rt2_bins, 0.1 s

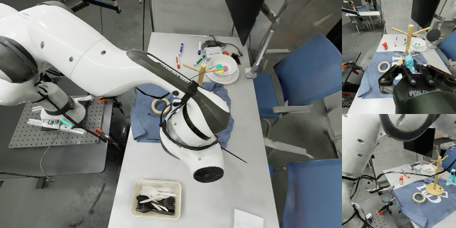R 647 -95 288, 11 85 -51, 99 -14 -2, 33. Camera 521 -421 856, 3 45 -89, 100 -6 0

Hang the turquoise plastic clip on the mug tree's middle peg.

0 128 128 128 127 127 128 166
